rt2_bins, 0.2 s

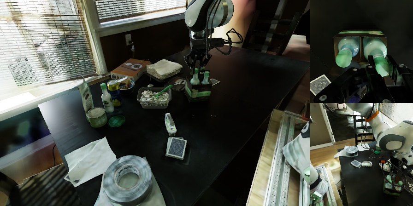R 493 -212 177, -3 -1 -100, 73 69 -3, 25. Camera 186 498 531, 52 -62 -59, -78 -62 -4

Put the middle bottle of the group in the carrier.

0 128 128 125 128 128 128 255
